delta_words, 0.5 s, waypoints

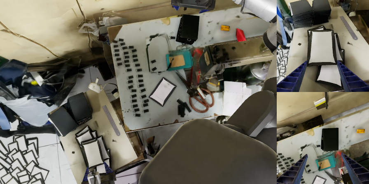R 192 851 501, 2 97 25, 99 1 -13, 83. L -180 1098 -92, -28 60 75, 95 7 30, 73. Camera 1042, 0 98 21, 100 0 0

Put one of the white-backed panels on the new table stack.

R open 1 L right 24 up 93 away 25 cw 6 close 11
